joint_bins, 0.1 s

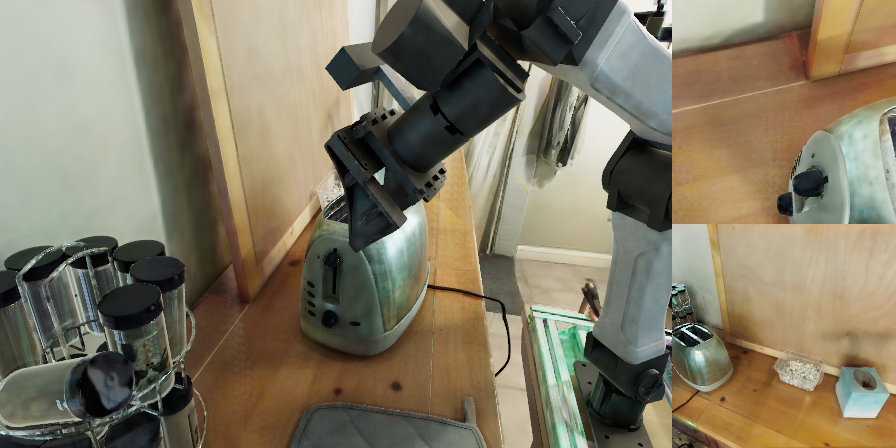R joints 32 99 126 -82 32 34, 339 132 229, 70 -19 -69, -22 -97 4, 74. Camera 258 524 422, 28 -86 -43, -95 -30 -1

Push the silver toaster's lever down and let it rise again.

128 128 127 129 128 128 255
